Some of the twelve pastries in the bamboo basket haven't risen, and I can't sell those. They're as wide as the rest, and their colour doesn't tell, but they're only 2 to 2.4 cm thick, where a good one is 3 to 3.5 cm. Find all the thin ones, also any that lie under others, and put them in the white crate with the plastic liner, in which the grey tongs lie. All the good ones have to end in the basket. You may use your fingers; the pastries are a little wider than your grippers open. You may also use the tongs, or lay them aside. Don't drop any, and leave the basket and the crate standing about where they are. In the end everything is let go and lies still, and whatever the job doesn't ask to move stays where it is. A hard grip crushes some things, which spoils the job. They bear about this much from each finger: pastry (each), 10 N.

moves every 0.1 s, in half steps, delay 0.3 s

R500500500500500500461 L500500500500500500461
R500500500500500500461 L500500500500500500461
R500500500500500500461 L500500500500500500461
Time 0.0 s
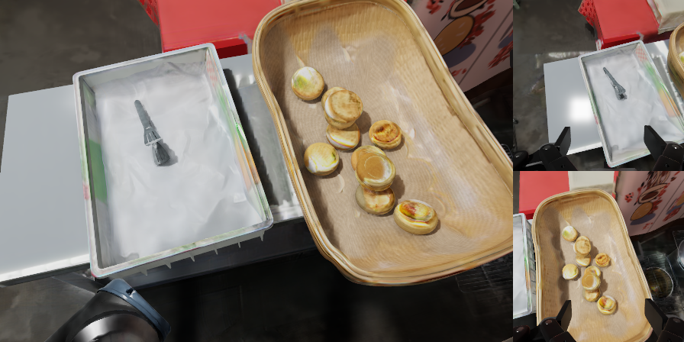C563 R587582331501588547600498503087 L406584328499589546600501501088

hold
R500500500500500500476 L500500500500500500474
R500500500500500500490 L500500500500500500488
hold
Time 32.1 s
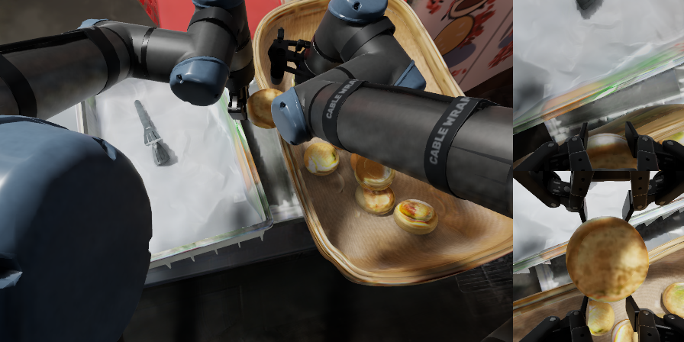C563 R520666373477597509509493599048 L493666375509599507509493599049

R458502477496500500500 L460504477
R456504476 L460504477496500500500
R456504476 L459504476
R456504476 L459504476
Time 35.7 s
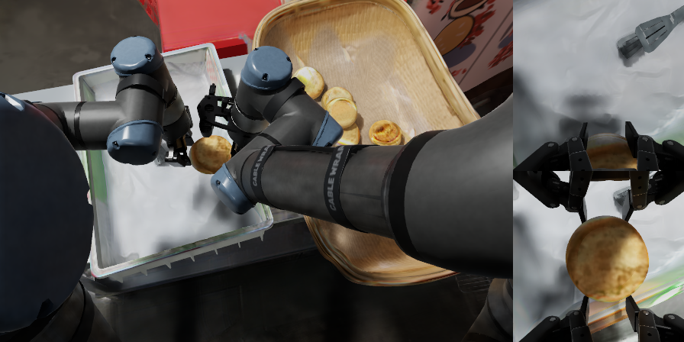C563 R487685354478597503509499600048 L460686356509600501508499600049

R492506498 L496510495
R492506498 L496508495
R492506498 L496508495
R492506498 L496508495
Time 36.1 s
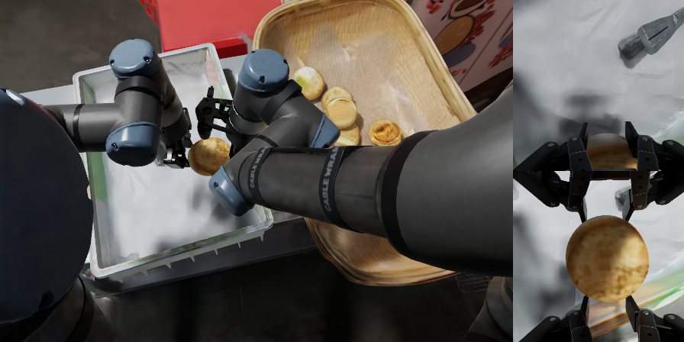C563 R486686354478598503509499600048 L459687356509600500509499600049

R492506498 L495508497
R491506499 L497508498
R493506500 L497508498
R494506499 L498508496
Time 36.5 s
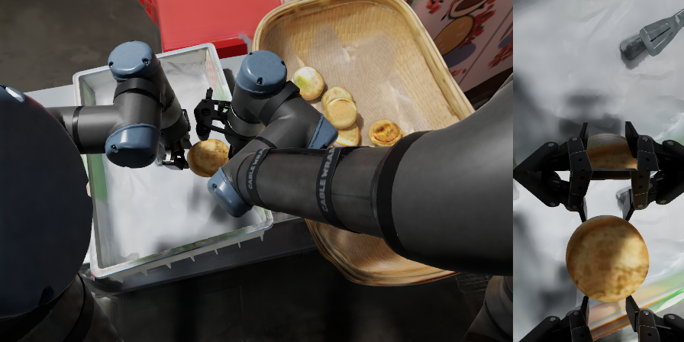C563 R486687353478598502509500600048 L458688355509600500509499600049

R494506499 L498508496
R494506499 L498508496
R494504499 L498506496
R496504500 L499504497
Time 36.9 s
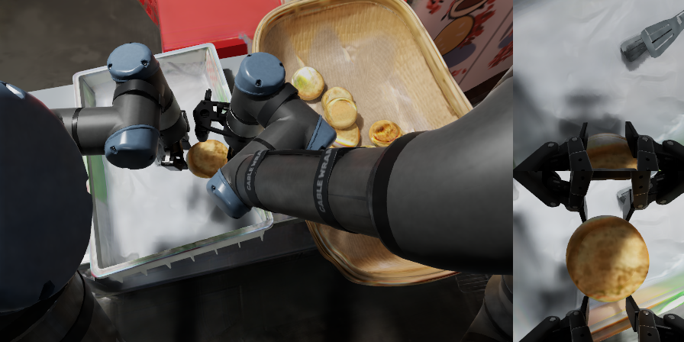C563 R485688353478598502509500600048 L458688355509600500509499600049

R496502500 L499504497
hold
hold
hold
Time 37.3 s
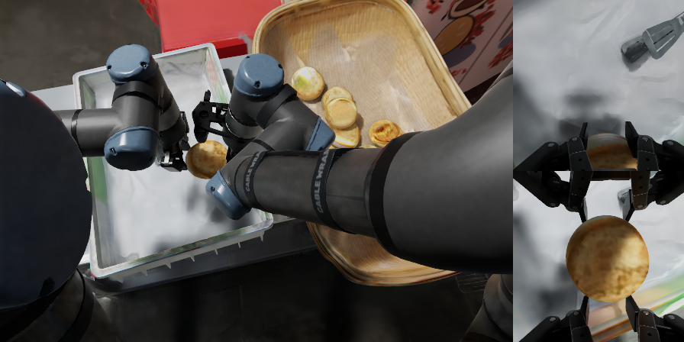C563 R485688353478598503509499600048 L457689355509600500509499600049

R492510498 L496512495
R487520495 L491522492
R482530492 L486530489
R477536488 L482538487
R475538487 L479540485
R473540486 L479542485
R473540486 L477542484
R475538487 L480538486
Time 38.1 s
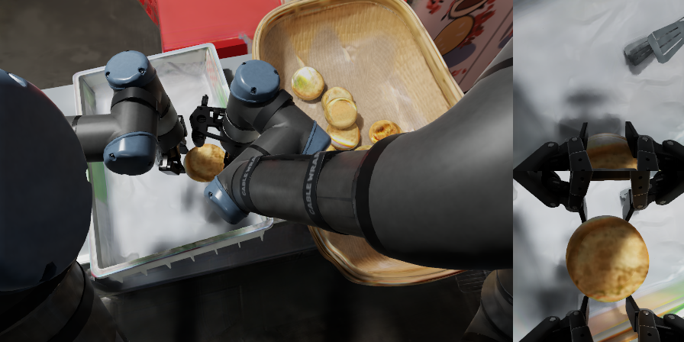C563 R483691352478598503509499600048 L455692354509600500509499600049

R477538488 L480540486
R477540488 L482540487
R478542489 L482542487498500499500
R476542490 L482544487
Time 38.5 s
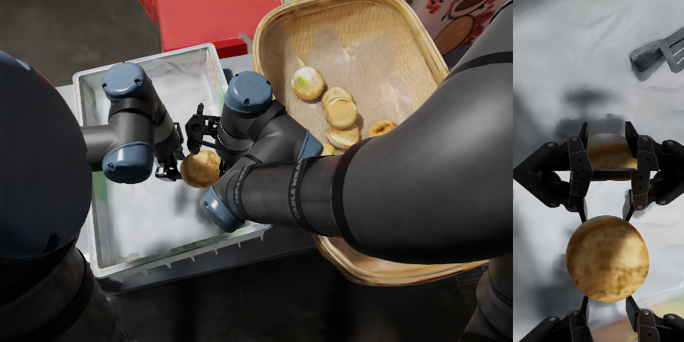C563 R480696350478598503509499600048 L453697352509600500509499600049

R476544490 L482546487
R476544490 L482546487
R477542491 L481544489
R477538491 L484542488
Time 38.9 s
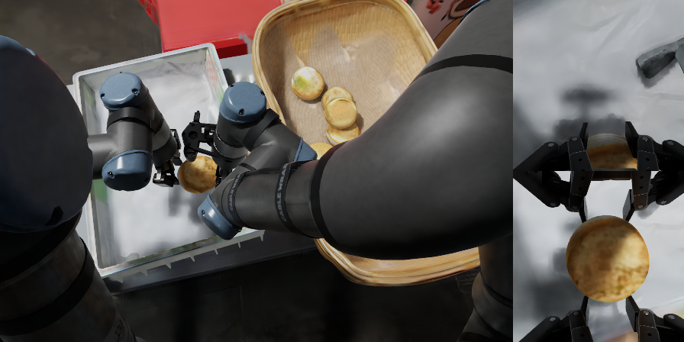C563 R478700349478598503509499600048 L450701351509600500509499600049

R481536493 L487540490
R484534495 L489538491
R488532497 L492534493
R489530498 L494532494
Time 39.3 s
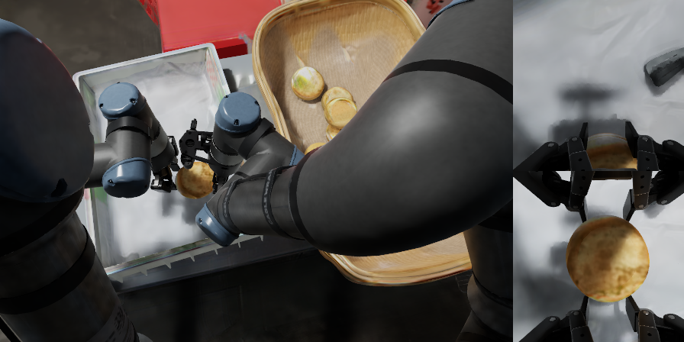C563 R475706347478598502509500600048 L448707350509600499509500600049

R491528499 L496530495
R491526499 L498528496
R493524500 L498524496
R493520500 L498522496
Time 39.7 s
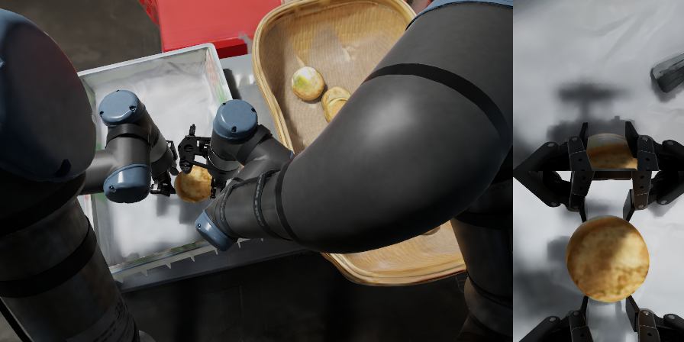C563 R474710347478598502509500600048 L447711349509600499509500600049

R494518499 L498520496
R494516499 L499518497
R494514499 L499518497
R495514501 L499516497
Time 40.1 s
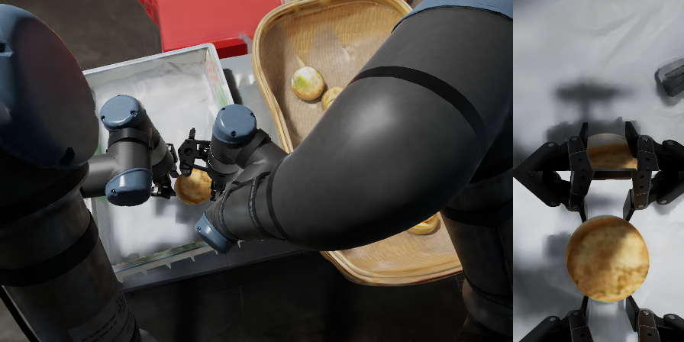C563 R474713346478598502509500600048 L446714349509600499509500600049

R495512501 L499514497
R495510501 L499512497
R495510501 L499512497
R495508501 L499510497
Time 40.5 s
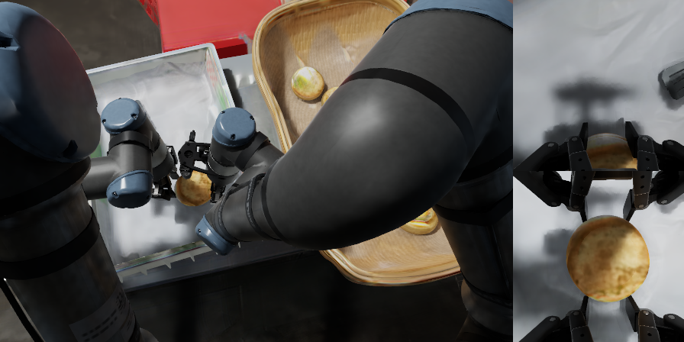C563 R473715346478598502509500600048 L446716348509600499509500600049

R495508501 L499510497
R495508501 L499510497
R496508500 L499510497
R496508500 L501510498
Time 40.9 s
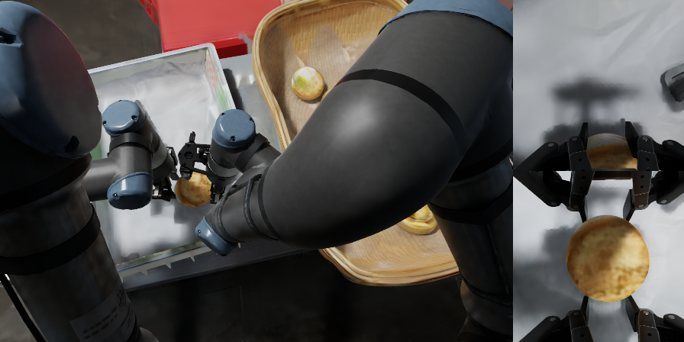C563 R473716346478598502509500600048 L446717348509600499509500600049

R496508500 L501510498
R496508500 L501510498
R495508501 L501510498
R495508501 L499510497
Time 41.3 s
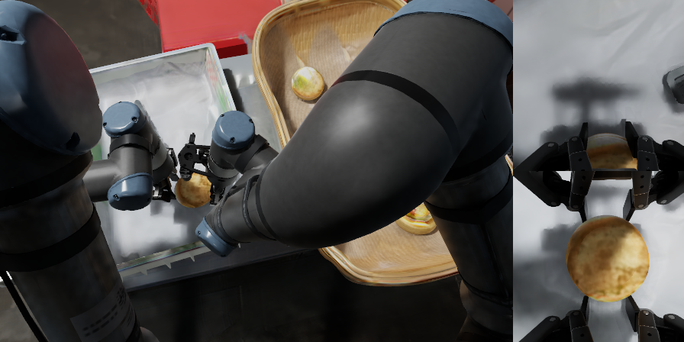C563 R473717346478598502509500600048 L445718348509600499509500600049

R495506501 L501508498
R496504502 L501506498
R496502502 L501504498
R496500502
